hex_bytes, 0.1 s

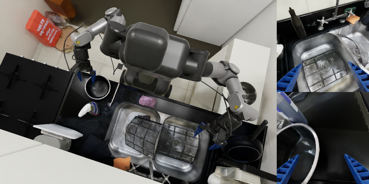R -364 1069 252, 0 64 -77, -91 32 26, 102. L 366 910 -140, -52 58 -62, -77 -2 64, 102. Camera 1099, 0 99 16, 100 0 0

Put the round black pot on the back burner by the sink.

8077F58098117FA7F3000800800800800800800000
